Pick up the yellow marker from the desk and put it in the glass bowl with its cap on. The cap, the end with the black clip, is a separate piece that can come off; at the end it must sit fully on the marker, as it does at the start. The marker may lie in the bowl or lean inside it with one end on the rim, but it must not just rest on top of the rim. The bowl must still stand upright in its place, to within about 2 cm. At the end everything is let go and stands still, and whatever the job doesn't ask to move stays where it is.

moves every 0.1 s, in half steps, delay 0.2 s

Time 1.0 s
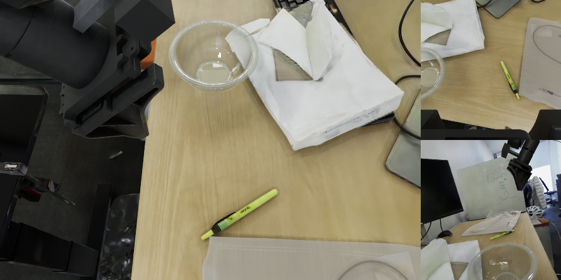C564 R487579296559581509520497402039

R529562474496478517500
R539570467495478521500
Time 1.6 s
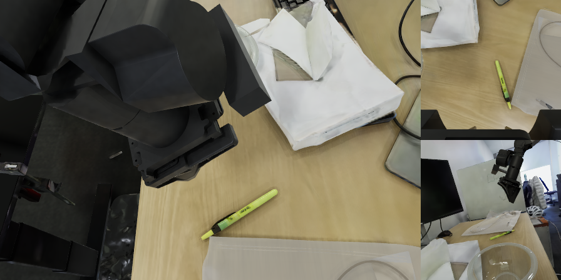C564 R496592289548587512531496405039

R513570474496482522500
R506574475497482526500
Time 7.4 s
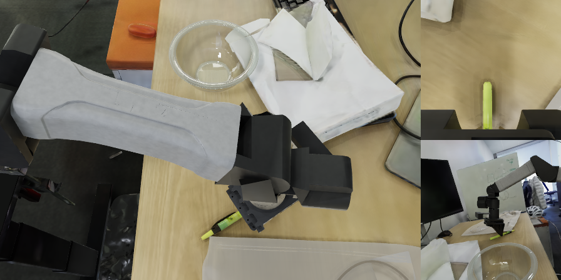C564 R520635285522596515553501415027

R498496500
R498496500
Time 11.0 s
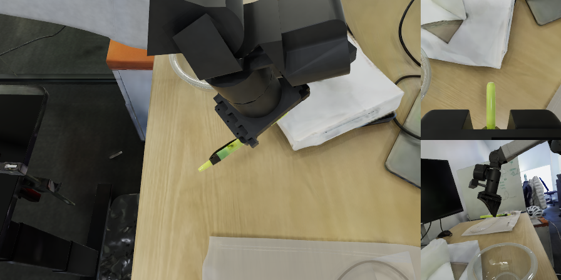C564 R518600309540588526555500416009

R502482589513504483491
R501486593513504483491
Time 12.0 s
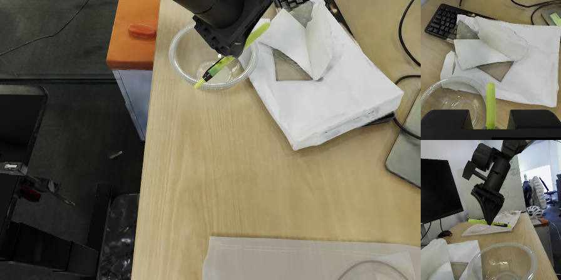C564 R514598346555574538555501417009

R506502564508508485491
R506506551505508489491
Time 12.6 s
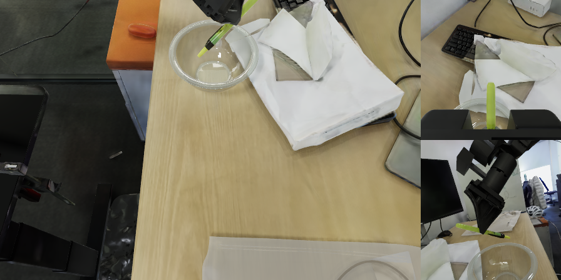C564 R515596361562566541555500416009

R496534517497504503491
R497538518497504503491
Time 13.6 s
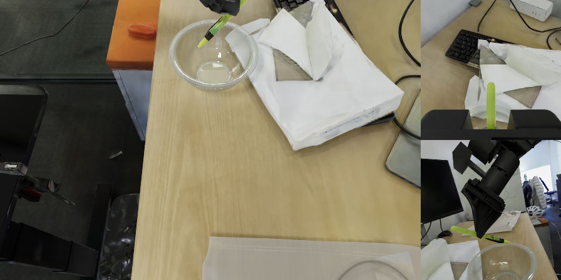C564 R514597366564565541554500416009

R500532502497502505491
R500518502
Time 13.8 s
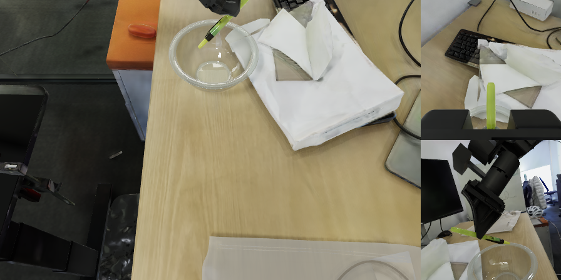C564 R514599366563566540553500415009

R502504500
R502496500
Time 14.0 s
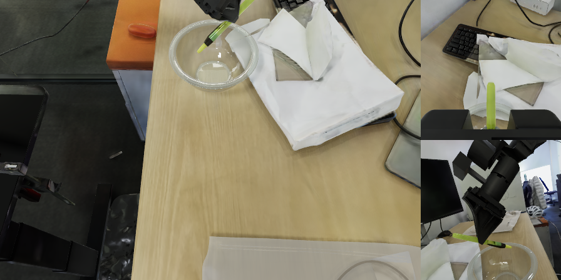C564 R514602366562568539553500415009

R502494500
R502496500
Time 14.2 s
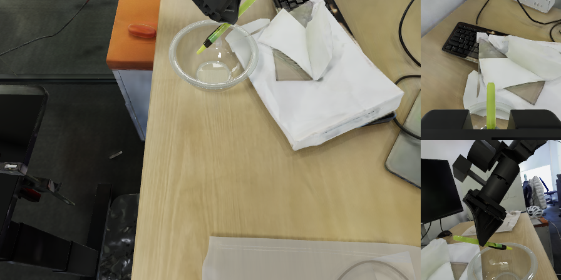C564 R514602366562568539553500415009

R502496500
hold
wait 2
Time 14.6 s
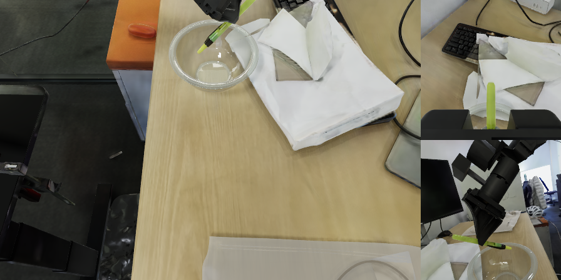C564 R514601367563567539553500415009

hold
R499518498
R498538500
R499566498
R495594497
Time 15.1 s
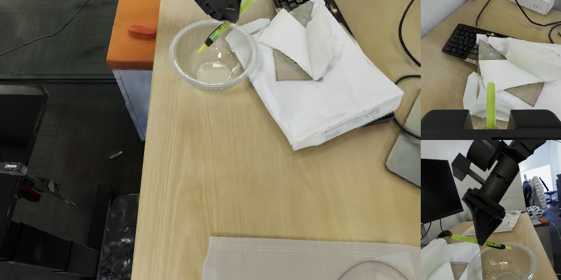C564 R515601367564566540553500415009

R489602493
R489592493
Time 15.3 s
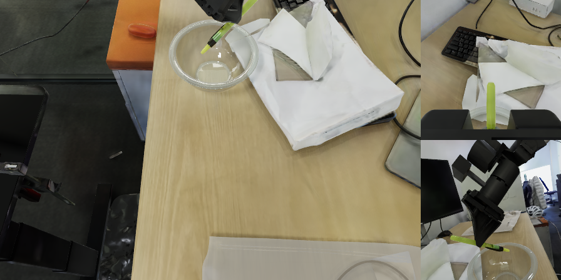C564 R515606367564566540553500415009

R495560497
R500538498
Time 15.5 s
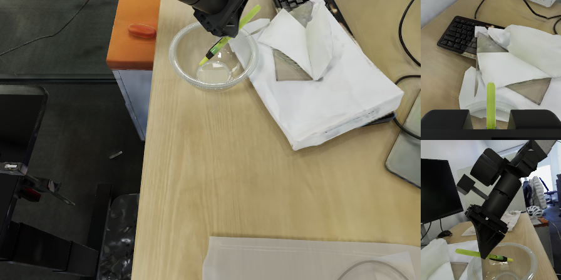C564 R514614366562568539553500415009

R500524498
R497522497
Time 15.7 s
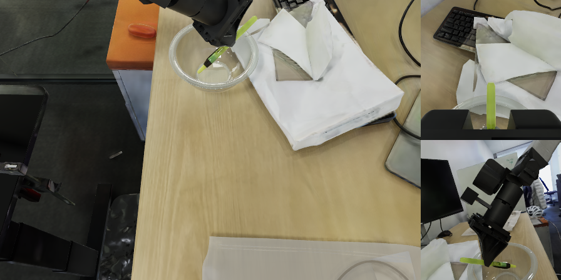C564 R514617367563568539553500415009

R491526494
R487528493
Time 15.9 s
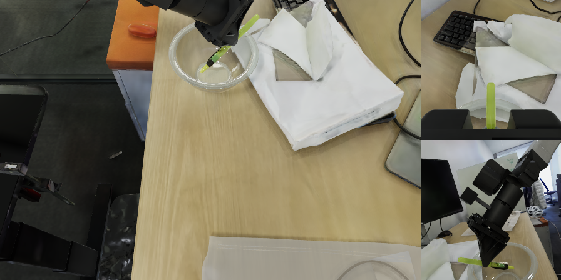C564 R515616367564566540553500415009

R485530492499500506527
R485530492499500506527
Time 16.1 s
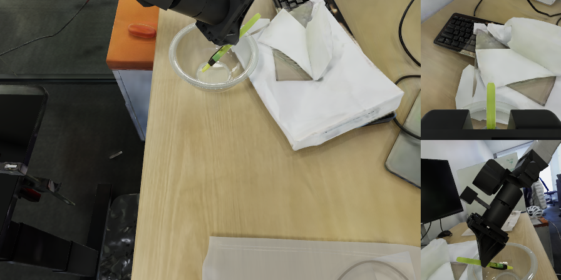C564 R516616367564565540553500415009

R485528492499500506525
R487526493497500505500
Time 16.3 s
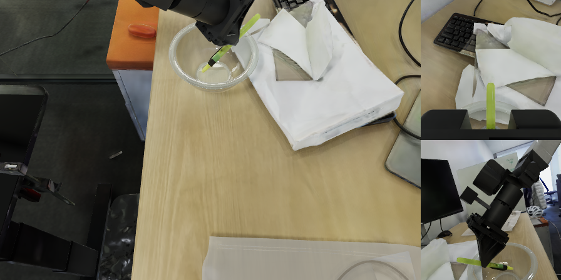C564 R516616367564565540553500415032

R491518494
R497506497
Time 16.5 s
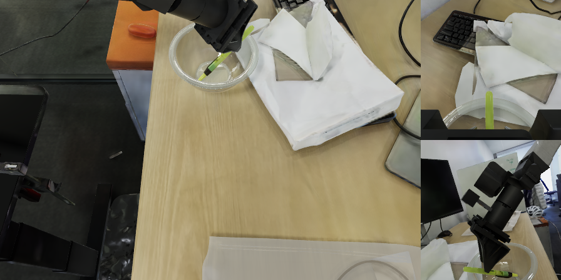C564 R514619367563567539553500415037

hold
R488476491
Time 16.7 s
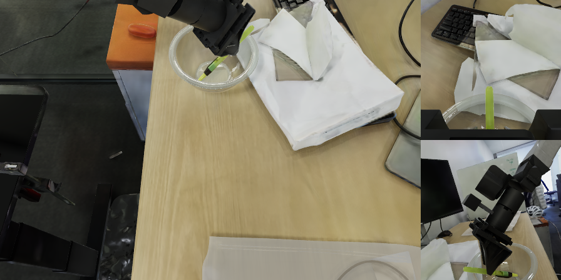C564 R514620366563567539553500415036

R473456483
R450418469
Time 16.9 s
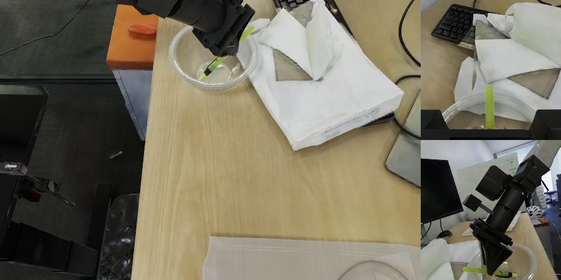C564 R514620366563568539553500415036

R442370462
R445344463504500491500
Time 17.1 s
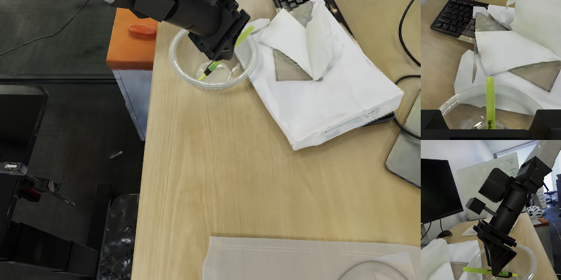C564 R508621364560571538553501415036

R449346464505500489500
R464402472
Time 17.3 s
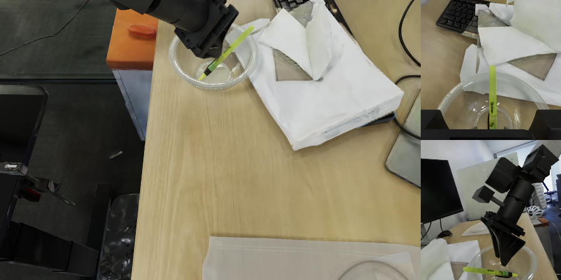C564 R504610361561569539553500415036

R472460479
R481498487496498507500
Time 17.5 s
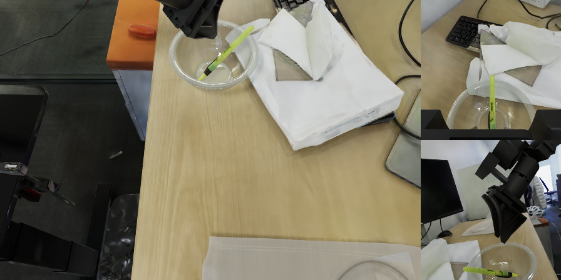C564 R502598360565564540552500415036

R481510487496498509500
R486504490496498507500
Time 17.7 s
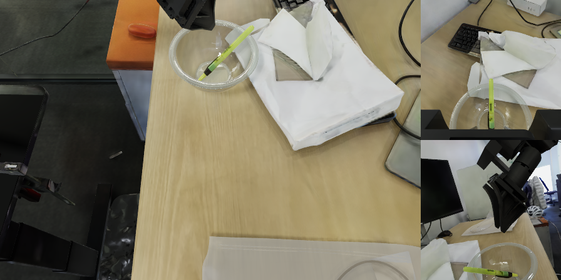C564 R501597359565565540552500415036

R490500491
R493496494
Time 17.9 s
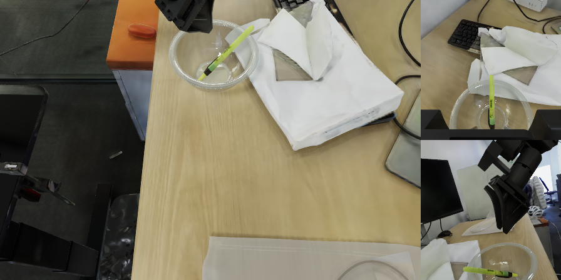C564 R500598359564566539552500415036

R497492497
R500490500
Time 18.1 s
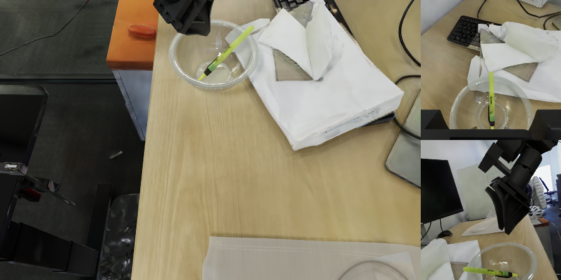C564 R499599358562568539552500415036

R504486501
R504486501
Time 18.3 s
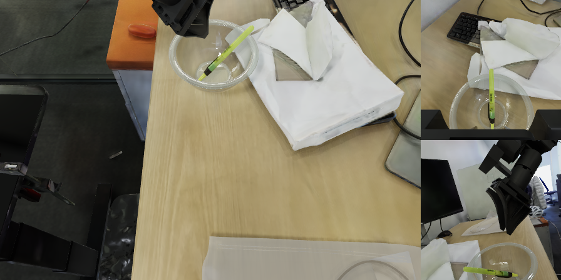C564 R499599358562569539553500415036

R506486501
R506486501
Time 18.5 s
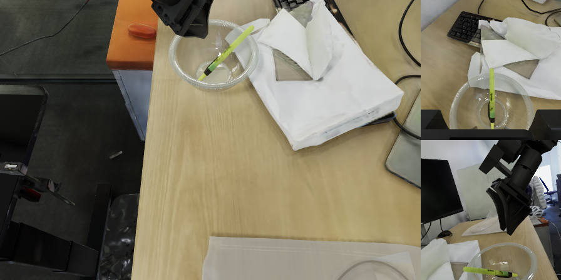C564 R499599358561569539553500415036

R505486503
R505488503
R503490503
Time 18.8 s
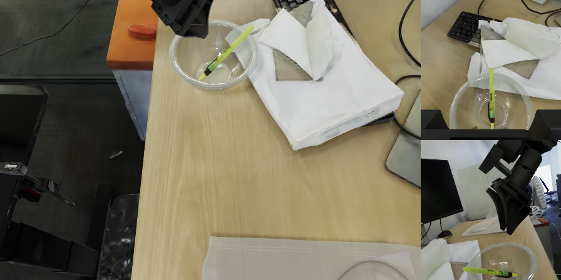C564 R499599358562569539553500415036

R504492501
R504494501
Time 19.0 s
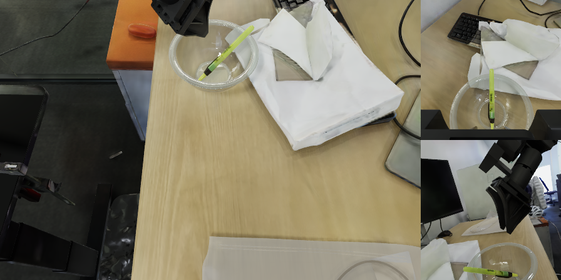C564 R499599358562568539553500415036

R503496503
R504498501
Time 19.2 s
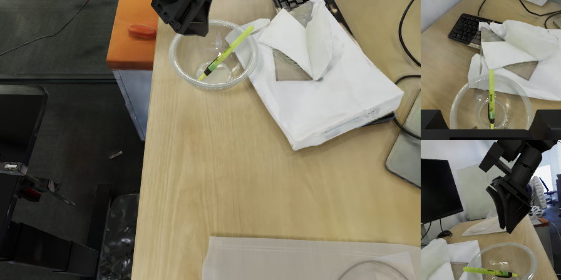C564 R499598358562568539553500415036

hold
hold
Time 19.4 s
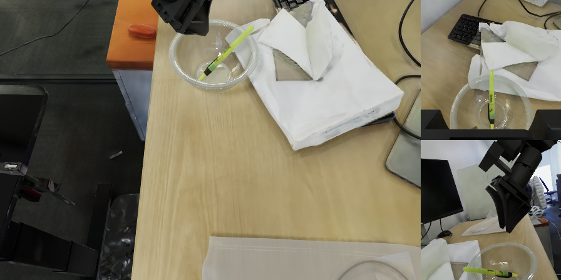C564 R499598358562568539553500415036

hold
hold
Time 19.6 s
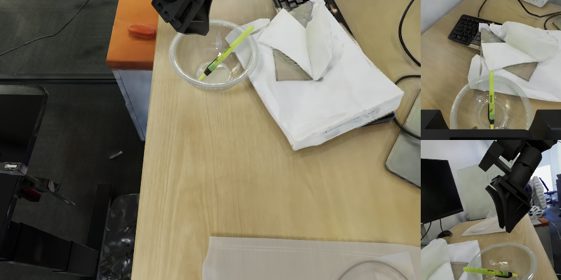C564 R499598358562568539553500415036

hold
hold
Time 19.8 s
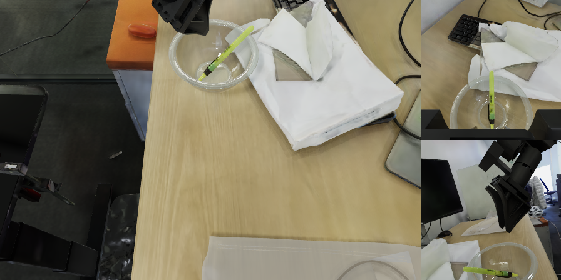C564 R499598358562568539553500415036

hold
hold
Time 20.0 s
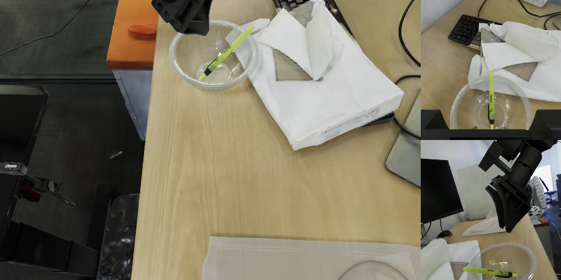C564 R499598358562568539553500415036

hold
hold
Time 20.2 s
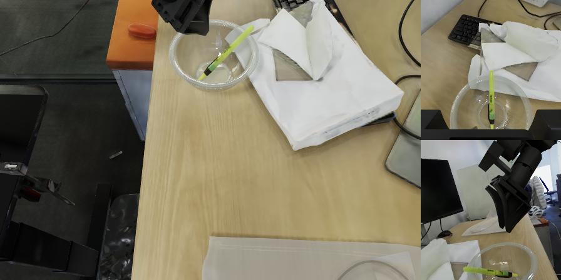C564 R499598358562568539553500415036

hold
hold
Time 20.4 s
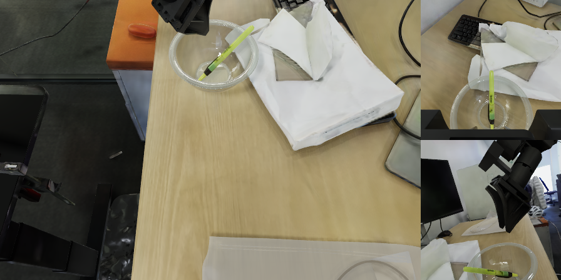C564 R499598358562568539553500415036

hold
hold
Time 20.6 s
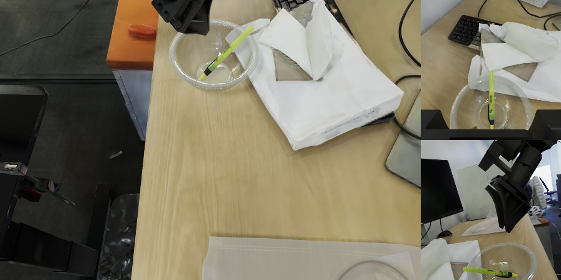C564 R499598358563567539553500415036

done
